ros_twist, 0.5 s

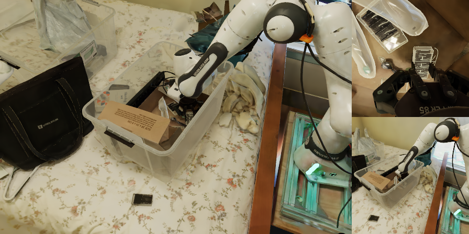R 537 -75 24, -16 11 -98, -90 -42 10, 35. Camera 282 707 994, 25 -60 -76, -93 -38 -1

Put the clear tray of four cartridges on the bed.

twist: {linear: {x: 0.005, y: -0.005, z: 0.097}, angular: {x: 0.00, y: 0.01, z: 0.00}}
gripper: {position: 0.000}
